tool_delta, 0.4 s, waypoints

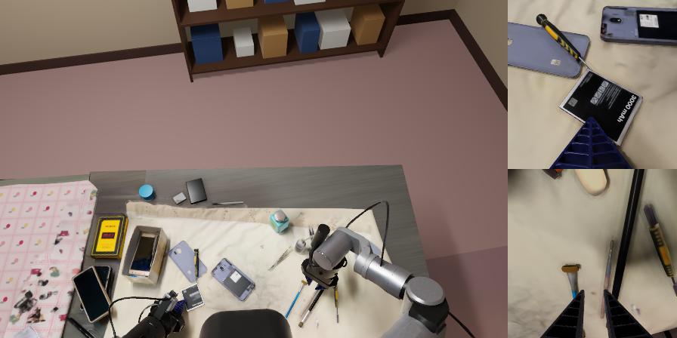R 187 1271 247, -8 99 -12, 84 1 -54, 23. L -256 1305 201, 43 64 64, 83 0 -56, 0. Camera 1320, -1 88 48, 100 1 0

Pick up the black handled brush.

R532521494500499503501 L500500500500500500500
